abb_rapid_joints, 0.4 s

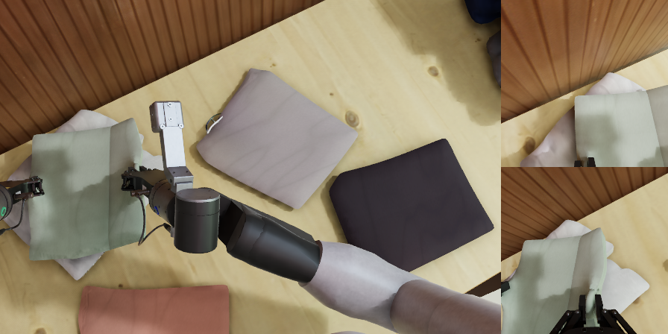R joints 22 0 -39 -92 75 22 -68, 516 38 98, 67 17 -72, -25 -87 -44, 11. L joints -69 44 82 -74 -88 48 6, 588 206 94, 42 -26 -87, -41 -91 8, 9. Camera 109 41 1092, 31 -17 -94, -48 -88 0
T_ROB_R: MoveAbsJ [21.6,0.5,-39.0,-92.0,74.9,21.7,-68.0], vmax, fine, tool0;
T_ROB_R: g_MoveTo 10.8;
T_ROB_L: MoveAbsJ [-68.9,44.5,82.1,-74.2,-87.7,48.5,5.9], vmax, fine, tool0;
T_ROB_L: g_MoveTo 9.5;

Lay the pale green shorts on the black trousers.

T_ROB_R: MoveAbsJ [15.1,12.0,-34.0,-107.9,84.5,22.2,-64.0], vmax, fine, tool0;
T_ROB_R: g_MoveTo 0.0;
T_ROB_L: MoveAbsJ [-68.2,46.2,77.0,-84.1,-101.7,50.8,18.3], vmax, fine, tool0;
T_ROB_L: g_MoveTo 0.4;
